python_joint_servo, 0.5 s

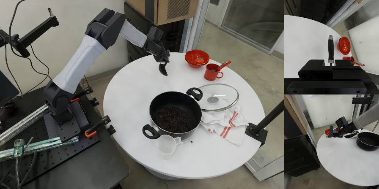R joints 16 150 106 4 4 -54, 620 124 136, 74 13 -66, 64 -44 63, 4. Camera 83 -450 697, 35 57 -74, 84 -54 -3
arm.servo_j([0.272, 2.623, 1.843, 0.065, 0.071, -0.934])
arm.gripper.move(0.004)

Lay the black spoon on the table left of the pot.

arm.servo_j([0.362, 2.895, 1.937, 0.486, 0.161, -1.065])
arm.gripper.move(0.000)
